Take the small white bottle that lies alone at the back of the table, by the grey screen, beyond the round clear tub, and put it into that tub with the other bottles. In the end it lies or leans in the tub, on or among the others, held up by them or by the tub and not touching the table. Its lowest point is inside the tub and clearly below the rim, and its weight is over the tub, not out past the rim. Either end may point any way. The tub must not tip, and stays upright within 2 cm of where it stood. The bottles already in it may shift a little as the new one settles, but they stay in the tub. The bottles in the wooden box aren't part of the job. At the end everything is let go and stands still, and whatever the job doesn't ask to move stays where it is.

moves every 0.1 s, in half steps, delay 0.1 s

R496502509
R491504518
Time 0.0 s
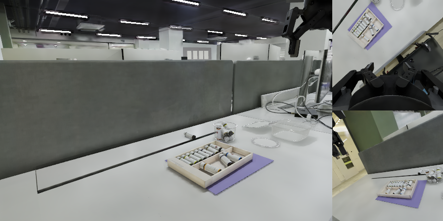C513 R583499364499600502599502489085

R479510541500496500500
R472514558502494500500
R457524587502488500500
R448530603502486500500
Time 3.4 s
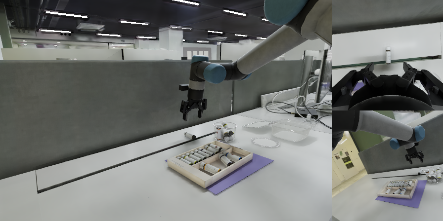C513 R528566478491599515586500551085

R500504498
hold
hold
hold
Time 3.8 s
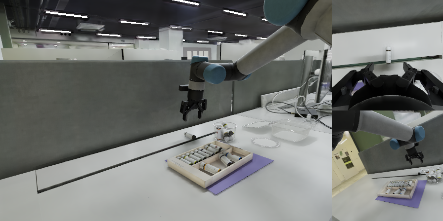C513 R528567478491599514586500551085

hold
R498508502
R499516504
R496536509500500500489
R492550514502502500489
R491562518502502500478
R491560518502502500488
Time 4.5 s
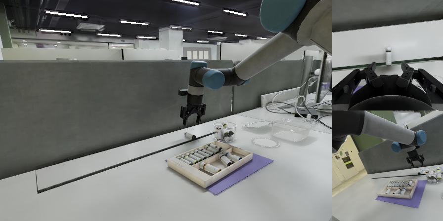C513 R527576480492599514586500551074

R493554516500500500481
R492546514502500500491
R494536511502500500490
R496528511
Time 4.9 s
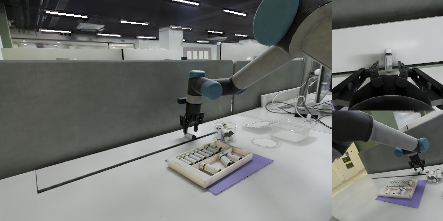C513 R526585481492599515586499551055

R498518509
R497510507
R499502506
R499498506
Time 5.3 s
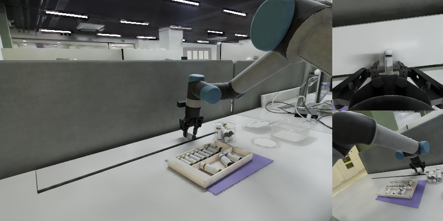C513 R525588482492599514586500551052

R499496506
R499496506
hold
hold
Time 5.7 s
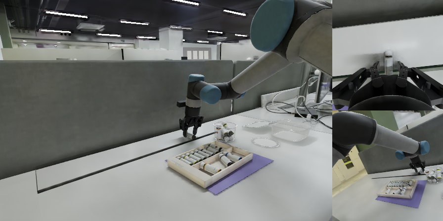C513 R525587483492599515586499551052

hold
hold
R502500500500500500460
R502500500500500500460
R500500500500500500460
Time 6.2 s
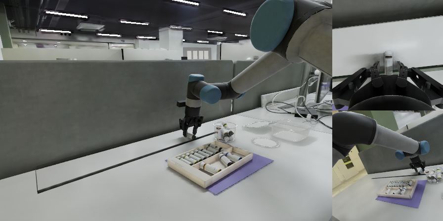C513 R525587483492599515586499551037

R502500500500500500463
R502500500500500500478
R502500498500500500478
R500500498498500500478
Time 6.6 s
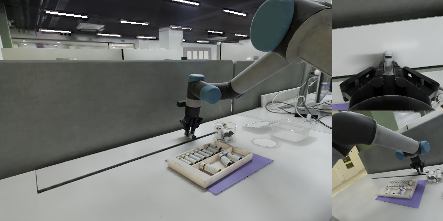C513 R525587483492598515586499551022

hold
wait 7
R502492500
R502482500
R508456499
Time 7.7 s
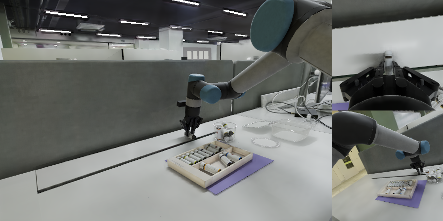C513 R526587483492599514586500551022

R512434498
R534406496505488503490
R552394494509478506490
R586396490512464512490
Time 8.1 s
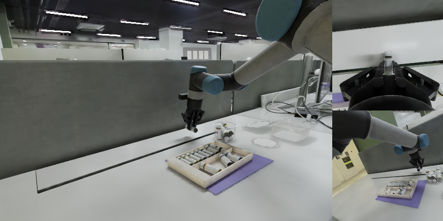C513 R532571481488598516582500558022

R604406491515460514490
R626432487515454515490
R632448487515454515490
R624474489513460514490
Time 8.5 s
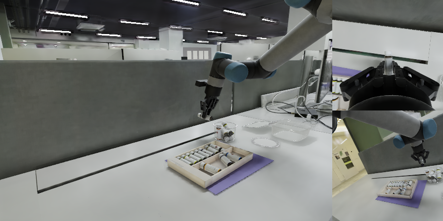C513 R554560479474595519563502578022

R612486491512466510490
R588500492509478506490
R574506492507484505490
R546506495505492503490
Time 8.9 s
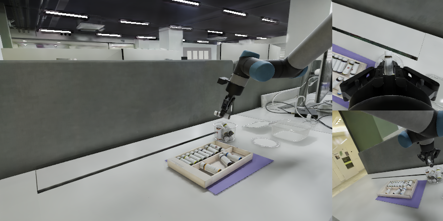C513 R569560478468593519552500585022

R532504496503494504490
R512500500
R506498499
hold
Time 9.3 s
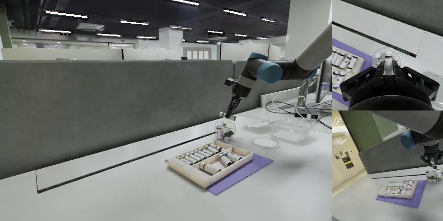C513 R573562477466592519550500587022

hold
R500496502
R500496502
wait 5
R500508498
R500516498502500502490
R499534494506500509490
R497548494509500515490
R499554492507500515490
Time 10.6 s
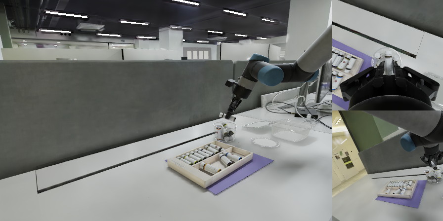C513 R572565477462590523550499587022

R499550494504500511490
R501542494501500506490
R499538496
R499530496
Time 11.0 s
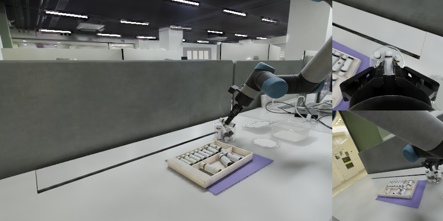C513 R572571477458587526550499587022

R499524496
R501516496
R501514496
R499512496
